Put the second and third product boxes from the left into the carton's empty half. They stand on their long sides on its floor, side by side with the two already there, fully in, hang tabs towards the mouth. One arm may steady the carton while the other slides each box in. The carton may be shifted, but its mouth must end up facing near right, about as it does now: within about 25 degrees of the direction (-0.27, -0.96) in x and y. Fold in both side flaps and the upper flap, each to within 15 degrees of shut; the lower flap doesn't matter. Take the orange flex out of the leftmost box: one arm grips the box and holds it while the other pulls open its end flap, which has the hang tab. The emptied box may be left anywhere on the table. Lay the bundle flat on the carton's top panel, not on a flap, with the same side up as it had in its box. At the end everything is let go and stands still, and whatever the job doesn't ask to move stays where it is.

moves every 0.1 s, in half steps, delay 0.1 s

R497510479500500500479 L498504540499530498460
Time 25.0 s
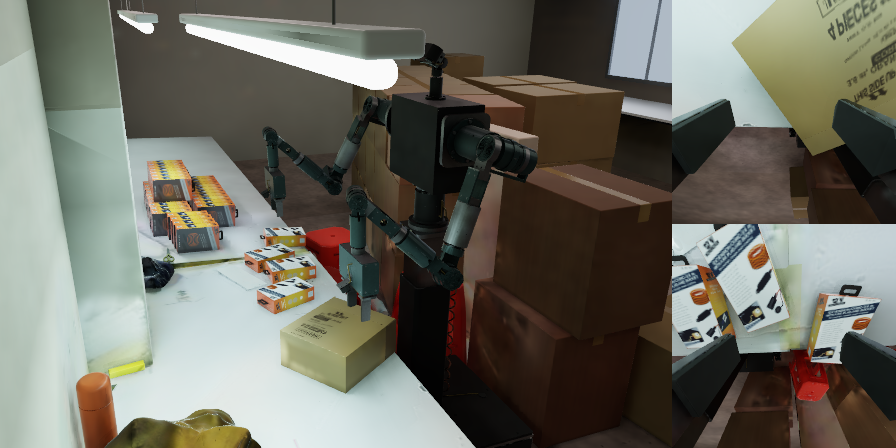C520 R441684789503600503467498595080e496666816 L514684588502600500463501593080e574667606

R496518456498498501480 L495510583498562496460
R494518448498498501494 L495514598498572495471
R494518448 L495514603499576492484
R495520445 L496514605499578492494
R495520443 L495512603498576495500
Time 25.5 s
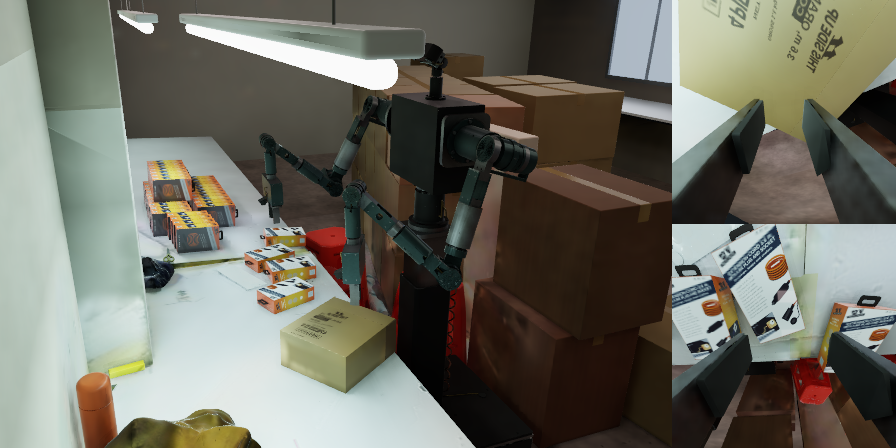C520 R439690777502600503467498594060e497666810 L512686612505600494528504596029e572667607

R495520443496498502500 L495512603498576495500e480498520
R494520442 L495514603498576495500e475496522
R495522443 L494512605499576494500
R495520443 L493510604499576494500
R496520443497496499500 L498518590491574495500
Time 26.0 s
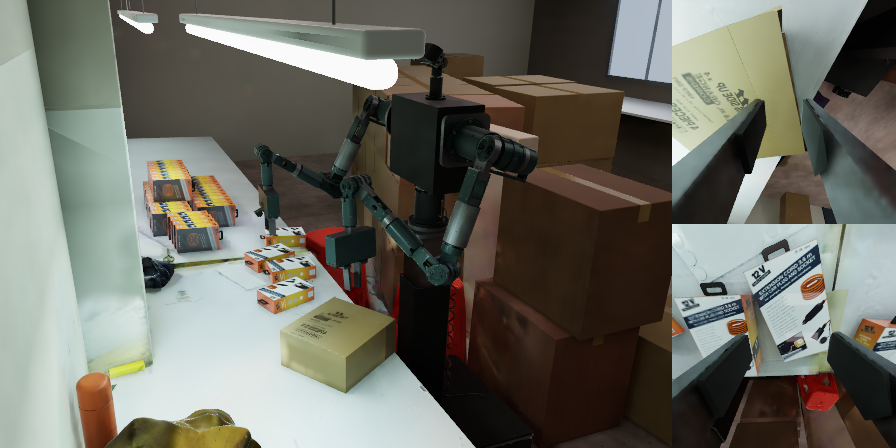C520 R437697762502600502467498594060e498665801 L510689641504599487589503546028e567666610

R496520441 L505524576485574496500
R494520442 L524542533469566499500
R494520442496498502500 L537556490452558506500e557544534
R494520442 L545566473447556508500e636594591
R496520443 L557574481450552507500
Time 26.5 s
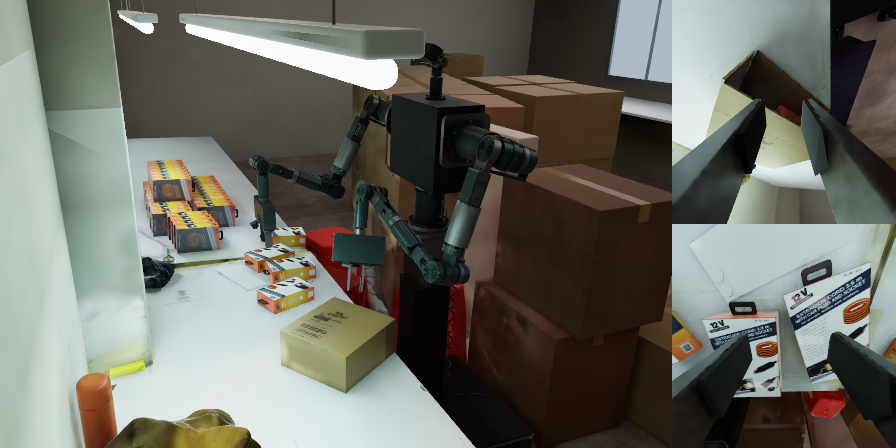C520 R434703749501600502466499594060e497663794 L515699644487589456599511492028e575669615

R495518445 L560576473446554506500e715568580
R495516445 L565580473442556506500e711536538
R499506468e496492486 L547552488467532499500e609510500
R501498488 L525522502495506493500
R500496496 L500500504
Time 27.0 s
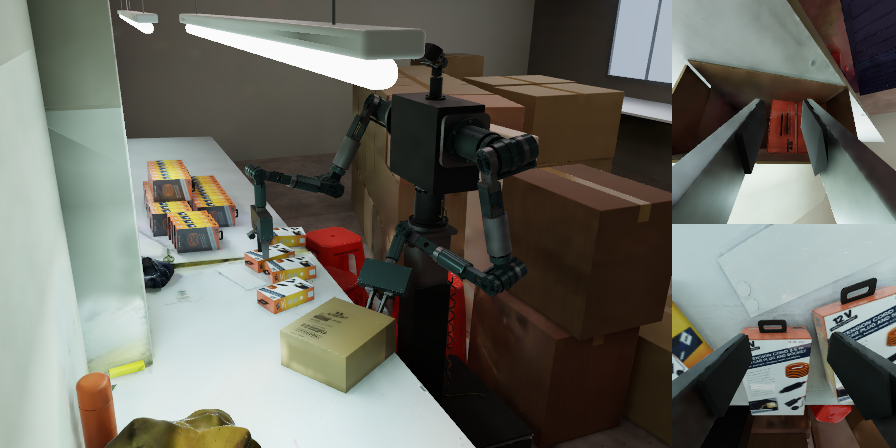C520 R433707739501600501465499594060e497661788 L525713638465569436590506457028e609680626

R502496495 L500502504
R502498495 L500502504
R502498495 L502502504
L502502504
L499500503
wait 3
R497510479499500503500 L496518476492512501500
R494522457 L489536450483522501500
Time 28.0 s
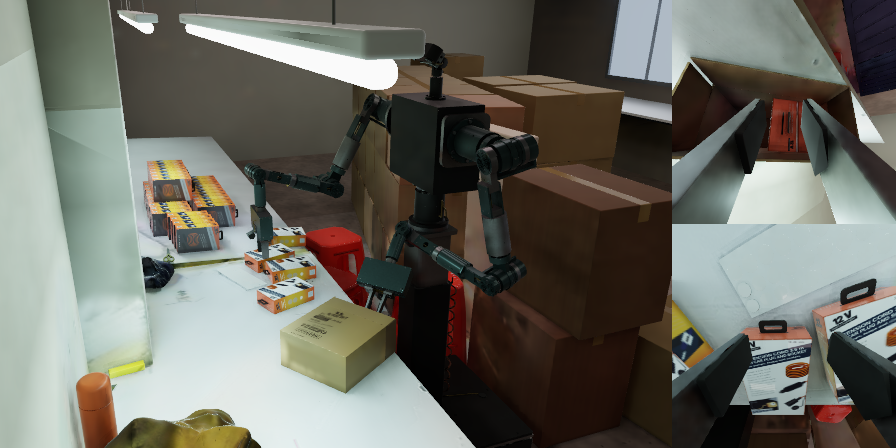C520 R433707737500600500465499594060e497661787 L523714638461568437588507453028e610680623

R498550470 L486538434478520501500e538492448
R500574491 L477534429479520503500e542490457
R516574506 L473524433486510504500
R529562511 L465508435487502506500
R547534518 L464500448493500503500e507500501
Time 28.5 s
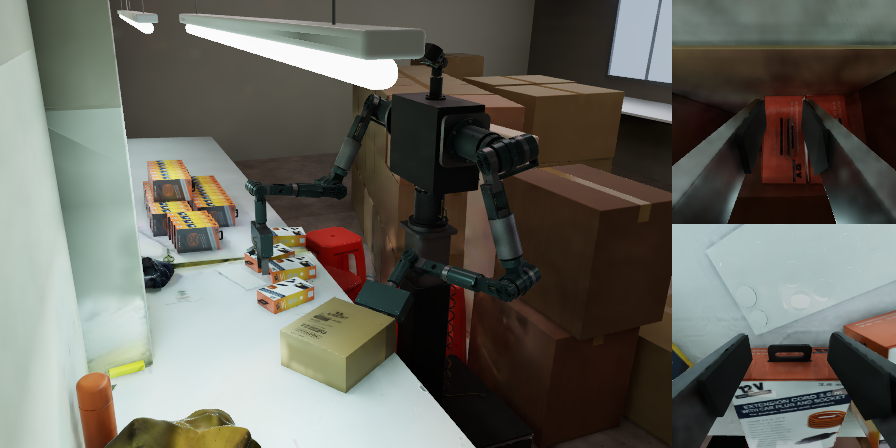C520 R435723734499600500465500594060e502663787 L517721620451556433581500441028e615678612

R563508523 L471500460e519502518
R568504525 L473502459500492500500
R568504525 L463500457499488503500
R566502525 L456498454499488503500
R563502524e542524540 L456498450500486500500e467504525
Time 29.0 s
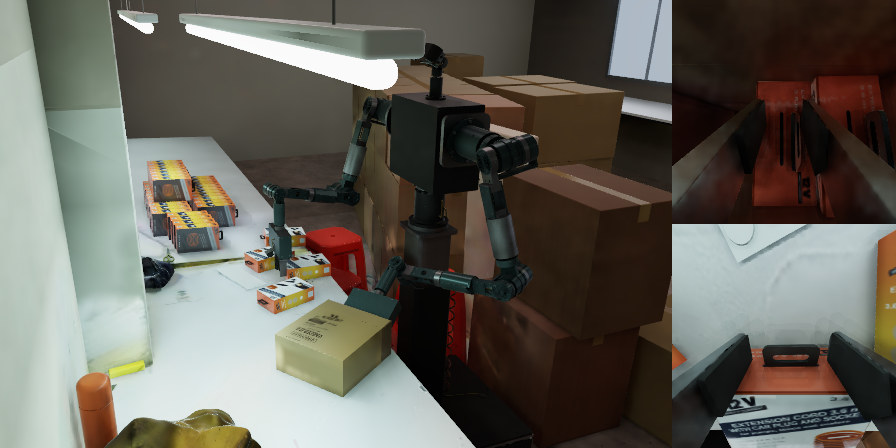C520 R453724741499600500465500594060e514671795 L506721607456554428585500448028e610678614

R545502517e529516531 L456496450500484500500e465504524
R527500512 L459498452500484500500
R508466503 L459496448498486501500
R489432496 L460498445500486500500
R493422499481500496500 L461498447501486502500
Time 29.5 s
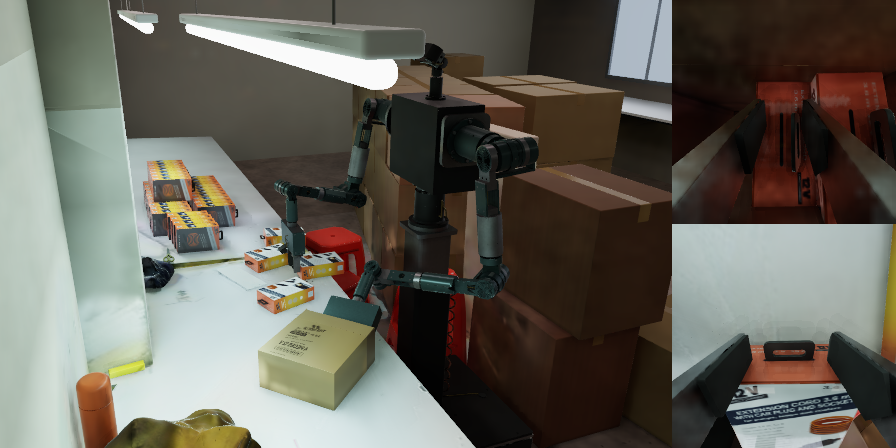C520 R458718743500600501465499594060e519674800 L496721594466554423591499459028e601678617

R510422507462500488500 L464496448501488502500
R526442519447504484500 L492494508507494497500
R540462526436504480500 L518490566515498494500
R545470533437504476500 L529490601521498493500
R547468532437504476500 L536488611525498491500
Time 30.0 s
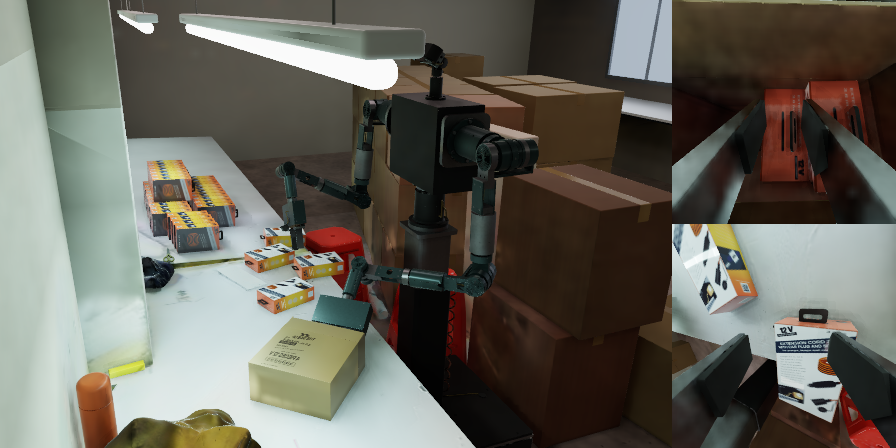C520 R466701746516585450470553580060e530677803 L496719600473562426594500465028e593678623

R554472537439518486500 L527458585535476495540e466498552
R561480543442532493500 L516428556543452498540e426486555
R571492547449544499500 L499408538543444503517
R575500550455554502500e708460491 L499404531542438501500
R579502550460556503500e707430487 L498408525538436503500e395454529
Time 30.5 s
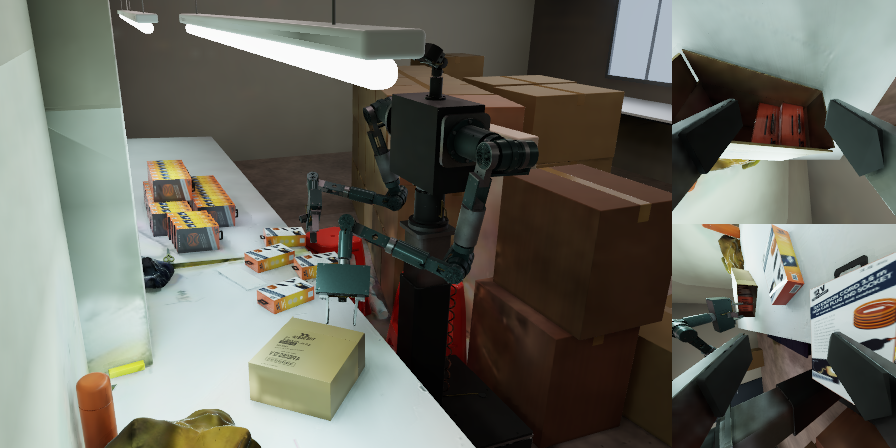C520 R482695756495544410490589544060e565673801 L503702616502586449600503508068e579674637

R584500552459554501500 L496412521536434506500e403450508
R582500551457556502500 L496426506520430506500
R577500551457558502500e640384490 L496440502510426507500
R569530542463550501508e604412528 L500450500504426505500e446464482
R567560532468538501508 L500450496502426505500e453466473
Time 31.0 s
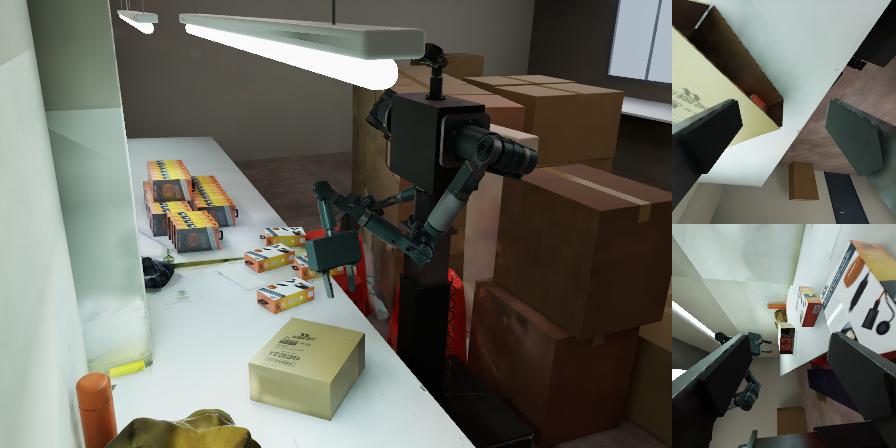C520 R502696769447507416500600508065e603654797 L503684619522595476571502571068e558662643

R531588510482520499500 L500452496502426505500
R501612493497506497500e471542543 L501452497502426505500
R491600491e469546558 L501452497502426505500
R495588489 L500452496502426505500
R495546493 L501456497502430504500
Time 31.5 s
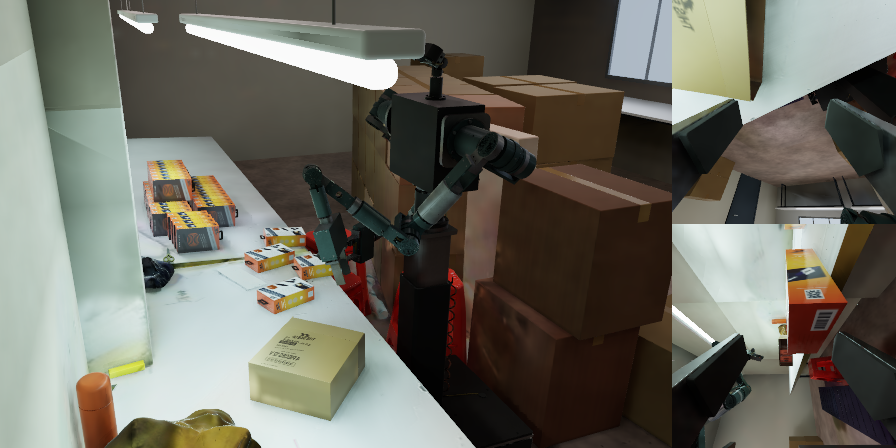C520 R505722770439501421501600501067e603655804 L505671618528596497505502600068e549655639

R497510497e501504537 L501458497502432504500
Re509498535 L499476498502464504500
R504500498 L497494499501494502500
hold
hold
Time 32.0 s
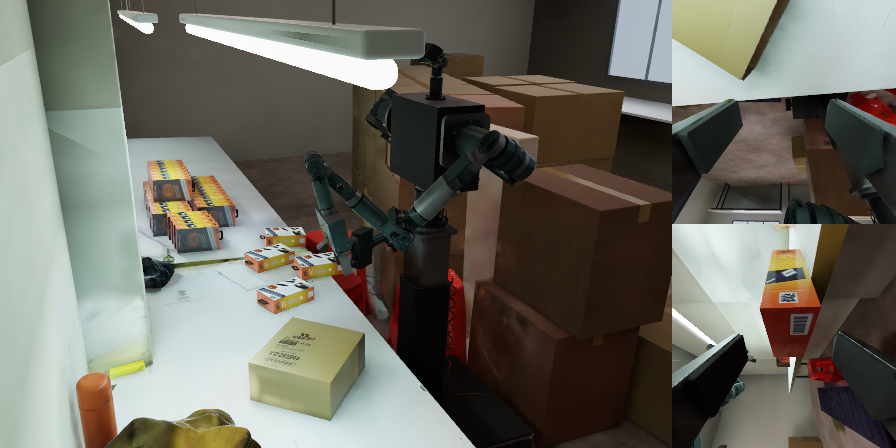C520 R505723769439500421500600500067e601658808 L505666618525597506475501597068e546651637

hold
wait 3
R485500480
R468502462
R462500453e485512511
R462500453e485514520 Le504506470
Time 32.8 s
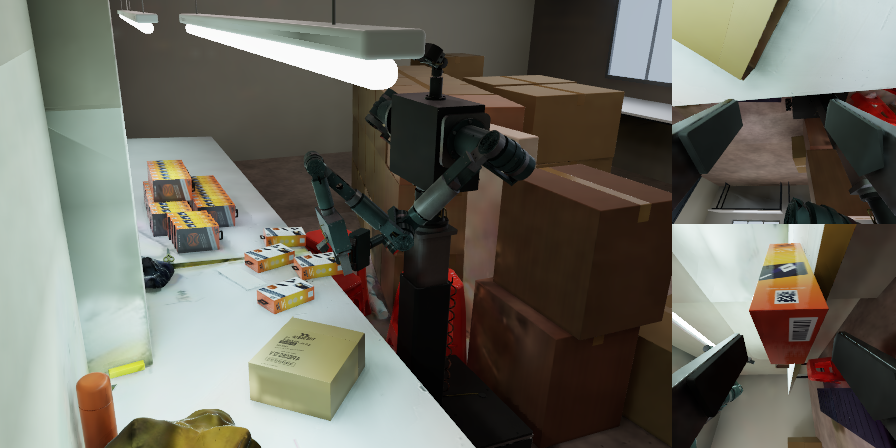C520 R499724763438501421501600501067e599659807 L505666618525597506475501597068e546651636

R470498457 Le505508461
R472498462 L502500495
R485500480498498501460e491508510
R496498495498498501460e497504517
R500500500500498500474
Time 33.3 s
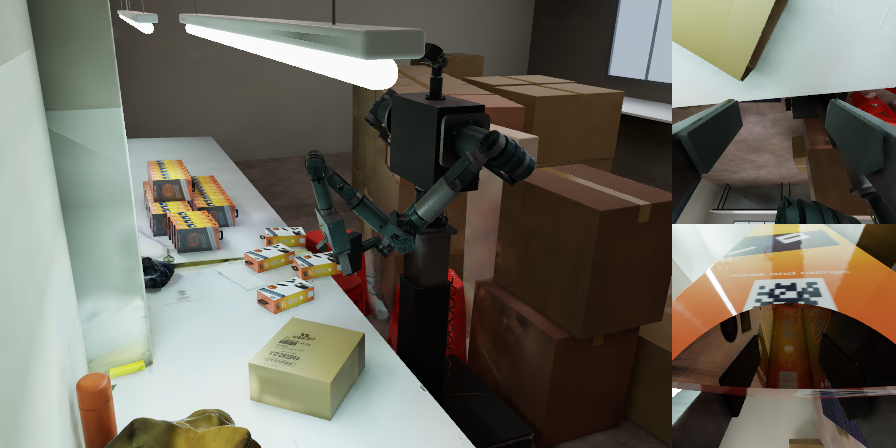C520 R494724756439500420500600500044e596661809 L504666618525597506475500597068e546652633

R500500500500500500477
R500500500500500500477
R500500500500500500477
hold
hold
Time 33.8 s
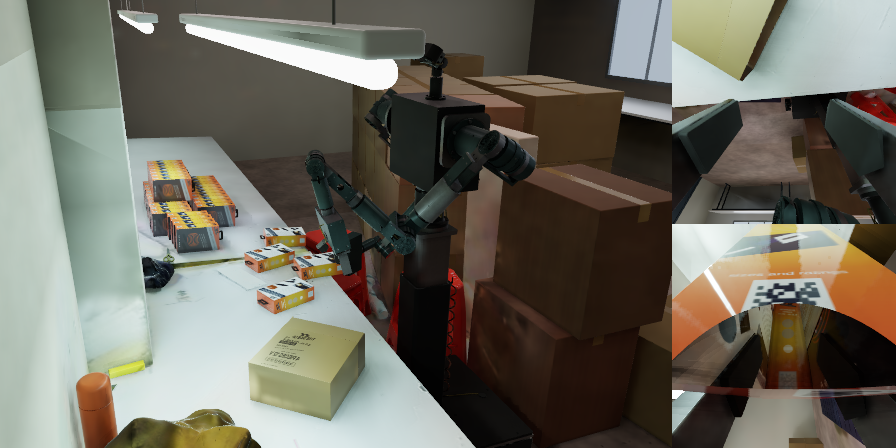C520 R494724756439500420501600500043e597661810 L504666618525597506475500597068e546652632

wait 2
R495462498
R489422496
R489398490503500503490 Le503502472
R488386483506498504490e546458539 Le504504465
R496414447520492515490e530470539 L500500496
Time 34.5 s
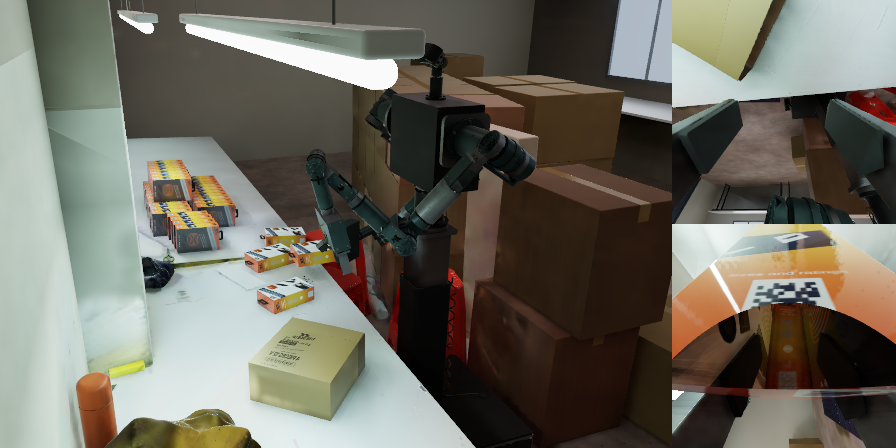C520 R490703754439502421500600503043e603656811 L504666618525597506475501597068e547652630

R509448413534486527490
R509476397538486531490
R510496390543486533490e493506503 Le505502463
R510502389543484533490e485514515 Le506502460
R513498387544482535490 L502500495
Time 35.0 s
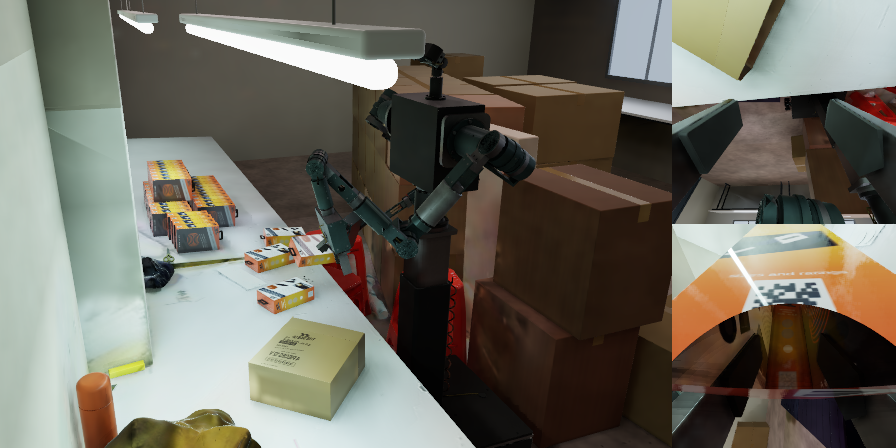C520 R494699726449519416468587539043e605653812 L505666618525597506475501597068e547653626

R509496387544484535490
R509494387543484533490e470524481
R507492388543484533490e472518462 L483510530501484497500e499496492
R509492387544482535490 L464522557503466497500e492494512
R504490386541486534490 L458528569504458494500
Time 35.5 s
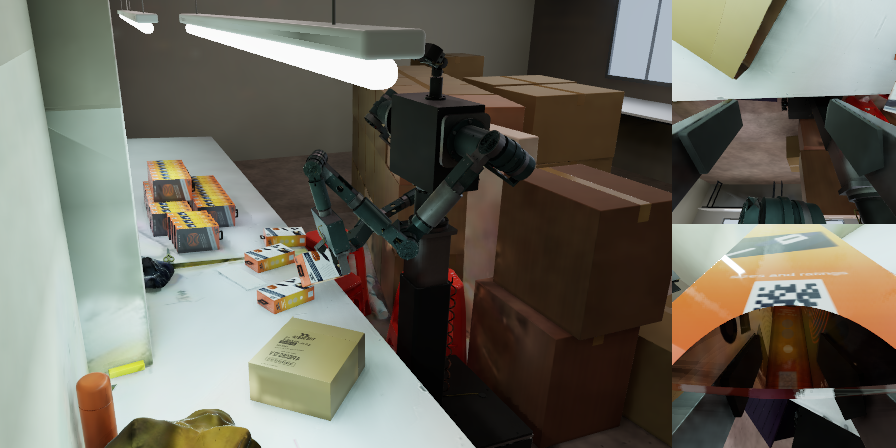C520 R497700696453540421436546561043e599657804 L501668624525596510462501593068e547652627

R502488385541486534490e469500426 L454530579504454494500
R505492384543484533490e432540465 L451530583504454494500
R505492378547484538490 L451530583505454496500e492492521
R499524413533488529490e410552481 L457526576505458496500e498498495
R490552448520494522490e428540490 L462526563504462494500
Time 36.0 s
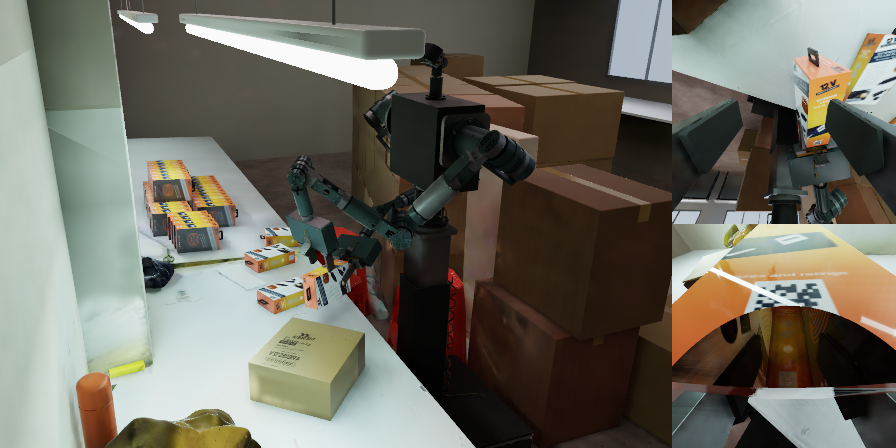C520 R498702670449553432421503561043e590660790 L487676646522595524426500567068e544650637

R496532480505498507490 L480514535503480497500
R501508497 L500502509
Le500502485
Le500500485
hold
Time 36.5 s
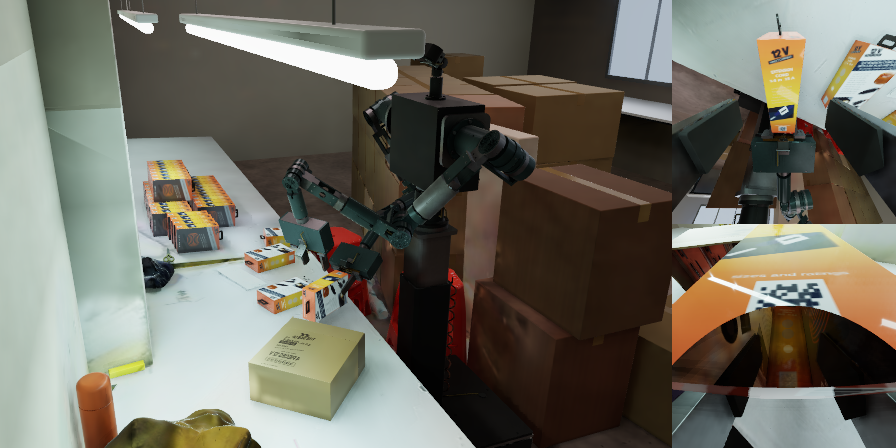C520 R498708668449553433420499560044e583664789 L484678650521594527421500561068e544650637

hold
hold
R500520500 L501532502
R500540500 L501566502
R500542500e469522518 L505588502e529530461
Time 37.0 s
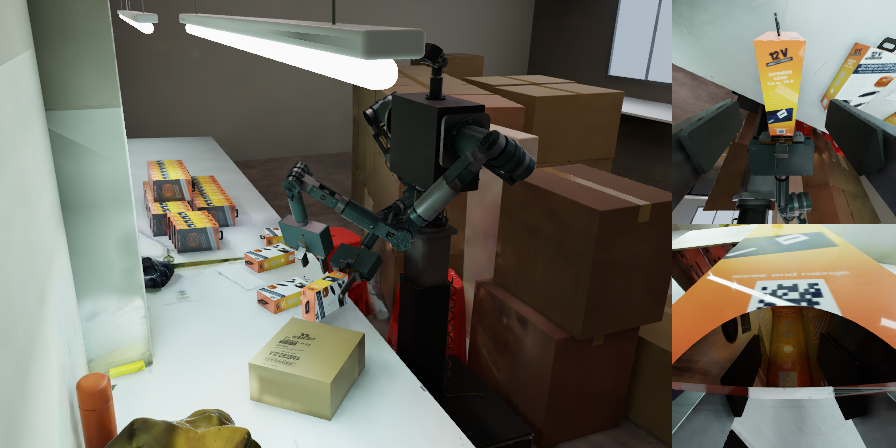C520 R498711667448553433420499561044e582664789 L484685651520594528420499560068e546652635

R498538501e465524520 L505600502e529530452
R496518502 L507594495
L506580499
R500500500500500500525 L504570500e513510466
R500500500500500500525e474516516 L504562500e510506458
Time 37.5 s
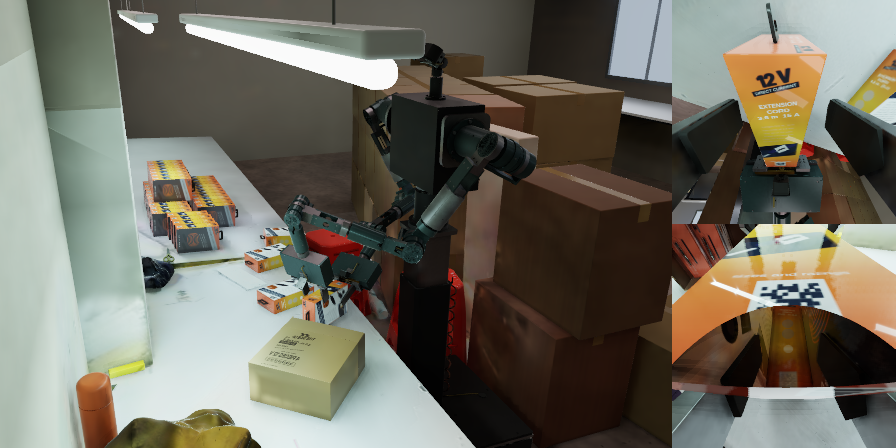C520 R498716668448553433420499560056e577668792 L484708651520594528421499561068e552658628

R500500500500500500511e474516516 L504534494497502499460
L503508497499502498460
L502500499500500500475
L503500501500500500477
L501500502502500499477
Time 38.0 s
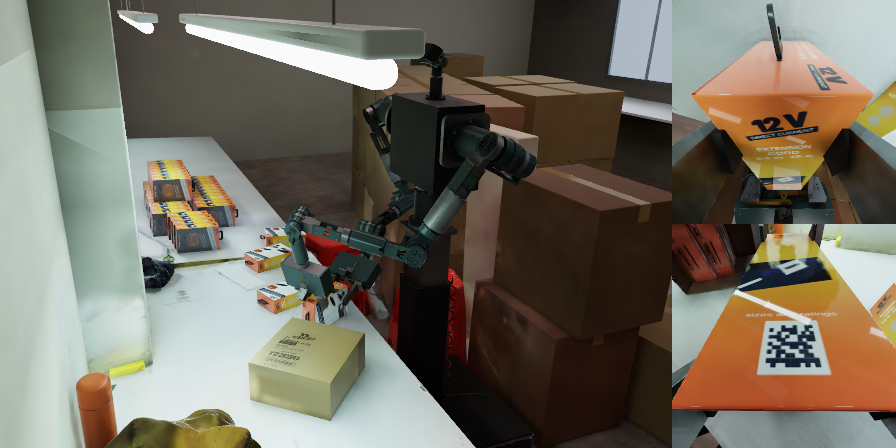C520 R498715667448553433420500561068e576669794 L484712650520594526421500561043e553658624

L500500500500500500477
R520480526
R541462552
R548454575503502497500
R549450590506504493500e533496584 Le498494470
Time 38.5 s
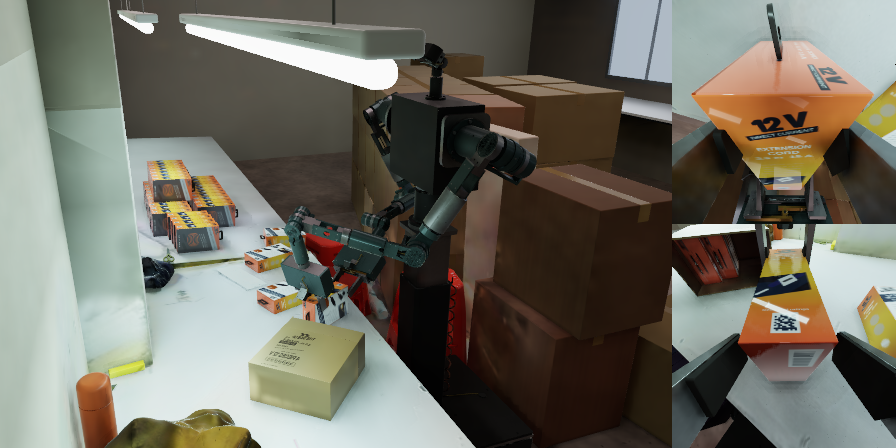C520 R504708677448554434421500562068e579669799 L484713650521594526421500561043e552657623

R502462598514512478500e501506546 L499468503500510500490e484480463
R458476604525520467500 L495436498498522501490
R428478595526520469492 L490444502496546511490
R420488586524518470492e409534464 L491464504492566517490
R403494573520512476500e351554489 L496472506490570517490
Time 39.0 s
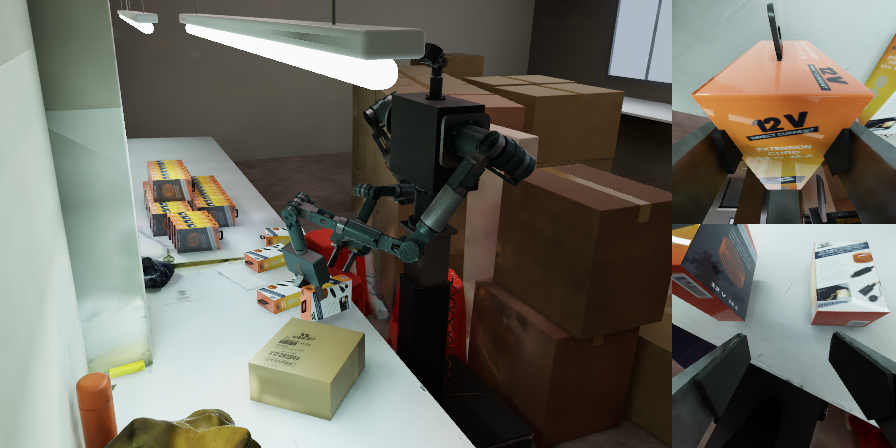C520 R496703704459580455432506573061e575670802 L483702651522596516446498584044e548652618

R389496565518504486500 L501472506492572517490e483474462
R384500564517504488500 L505478507493572514490e486474458
R390504562516504486500e370514492 L508482503493572514490
R390506562517504484500e357508502 L511490506497572508490
R384506564518502487500 L513496505498572501490
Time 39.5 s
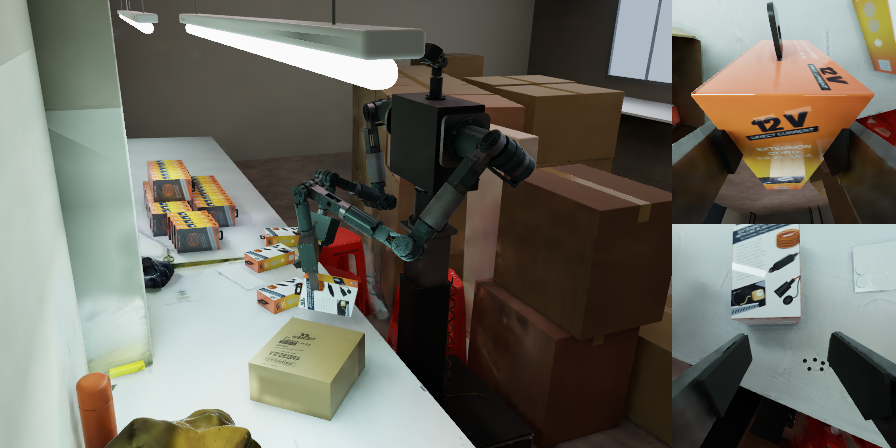C520 R467705722472592471436504576060e541676798 L484695653513599497514501599043e544648612

R390504562516502486500 L517498503499574498490
R390504564515504485500 L519498504499574498490e503504497
R390504562518504486500e385472498 L524504500499572498490e513516501
R390504564518502486500e384464501 L529510502501572497490
R390504564518502486500 L530510498499572498490
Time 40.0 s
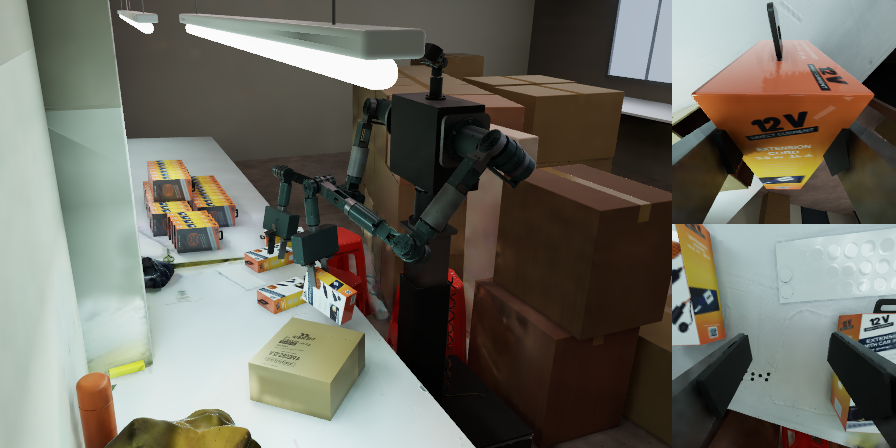C520 R438707739486598487437502577060e511670795 L488695654508599489576501564043e545647609

R392504563517504484500 L532514494499572498490e525520482
R396504561515502485500 L532524488495572498490e533530490
R398504561516502486500 L534536487492568497490
R441498535510502493500 L533542481488568497490
R484492507 L533546475484568498490e541528480
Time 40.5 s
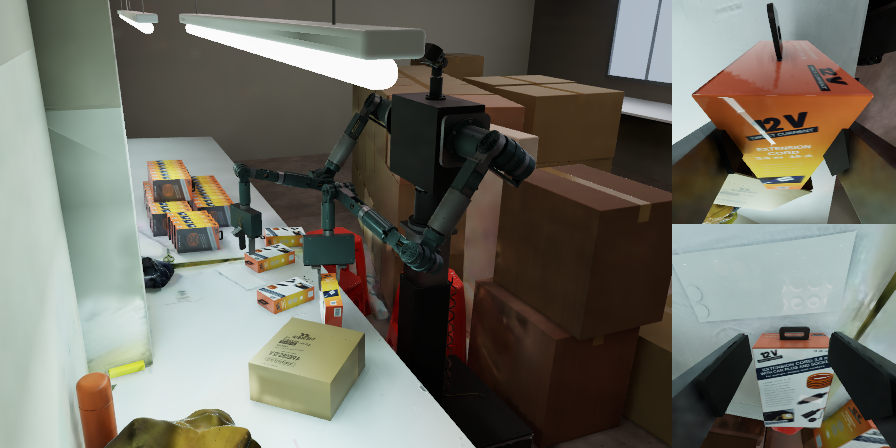C520 R413708754498600500439499579060e489657794 L494700650498598480600502500043e551652604

L532544473486560498490e557552496
L535544480491554495490
L522528490495530498490
L514514498e514512502
L510506502e506506504
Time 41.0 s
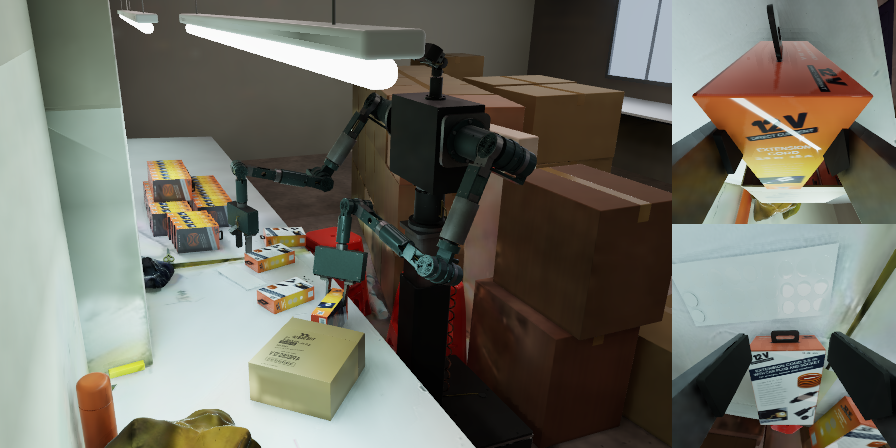C520 R413708754498600500438499579060e487656794 L498707645488596473593501464043e560658601

L509506505
L508506503
L507506501
L504504500
L503502501
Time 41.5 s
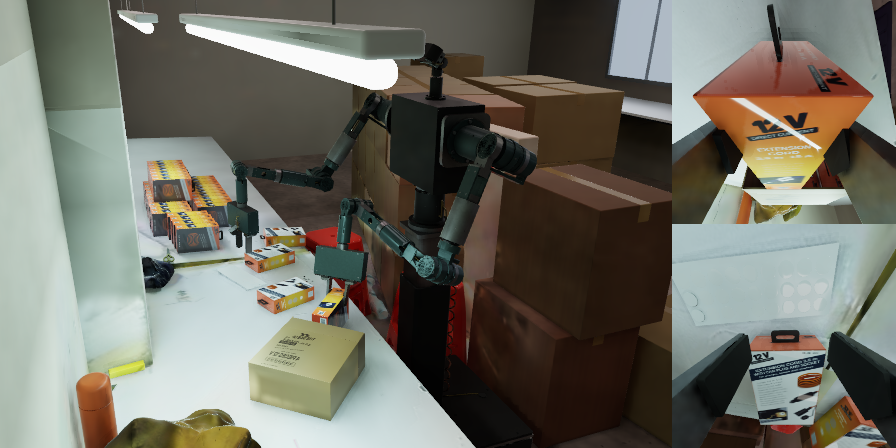C520 R414708754498600500438499579060e488656794 L499707645489596474593500463044e561658601

hold
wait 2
R502532499 L497494493511500495508
R502564499 L493486484522500490500
R510576502 L488484473523500492500e525516498
R512574503 L485486467521498493500e528520503
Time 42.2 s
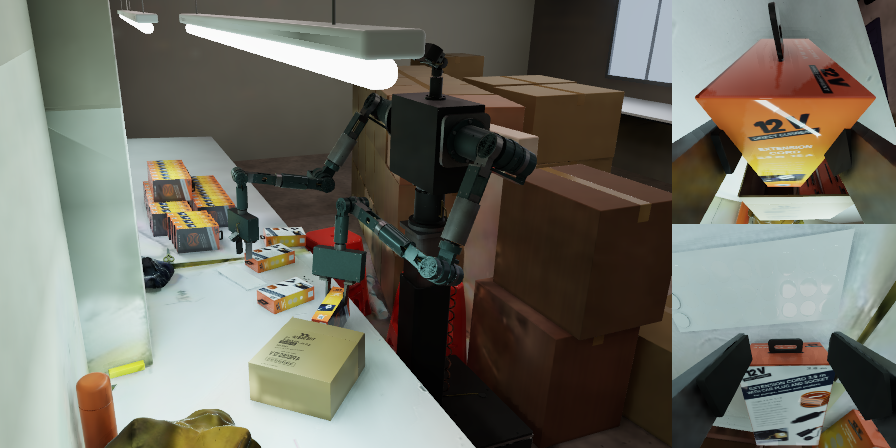C520 R414719754498600500439499579060e490659795 L497705641494599486593500463045e562658599

R529542522 L489496470513498494500
R547512538499504498500 L487500466
R551504545 L494494481
R556504547502504499500 L498488495496500502500e501510517
R556504547502506499500 L496500491489500505500e506516524
